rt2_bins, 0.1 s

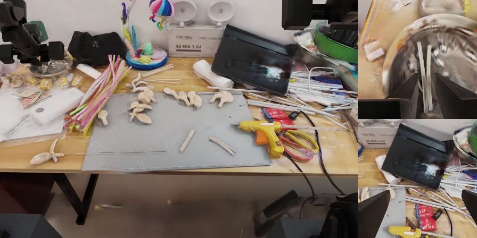R 351 -303 276, 75 0 -66, 1 -100 1, 86. L 591 452 27, 49 10 -87, 19 -98 0, 17. Camera -122 -27 456, 72 -1 -69, 1 -100 2

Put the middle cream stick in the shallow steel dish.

0 128 128 128 128 128 128 0 122 127 137 128 129 128 171
